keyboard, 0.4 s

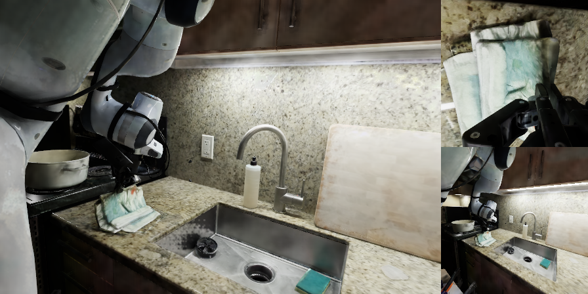R -324 309 796, -37 91 20, -78 -42 46, 9. Camera 431, 1 18 98, 100 -6 0

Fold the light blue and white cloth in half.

> d60 f25 s33 i4 j7 x9
